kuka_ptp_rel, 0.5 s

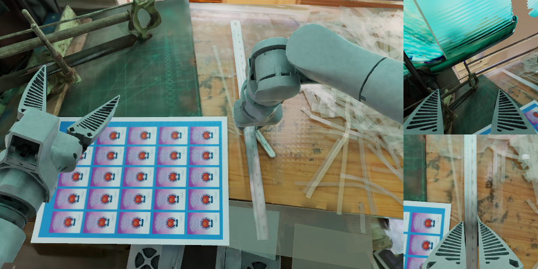R joints 20 -32 -109 -82 150 -42 -53, 552 -99 49, 15 3 -99, 17 -98 -1, 28. L joints 84 1 23 -167 94 71 -71, 471 221 323, 94 0 -34, -14 -91 -38, 119. Camera 206 -48 802, 38 8 -92, 12 -99 -4

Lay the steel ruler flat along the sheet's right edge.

R: PTP_REL {A1 4.52, A2 3.46, A3 -7.07, A4 -10.56, A5 7.45, A6 14.56, A7 -2.21}
R: GRIP(0.0)
